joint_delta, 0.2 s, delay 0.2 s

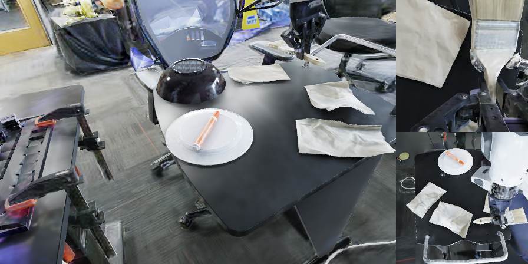R joints 19 65 -12 -63 15 140 84, 803 159 61, 21 4 -98, 96 17 22, 17. Camera 335 -415 350, 19 76 -63, 95 -30 -7

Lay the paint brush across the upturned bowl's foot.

R501500498486500504499483
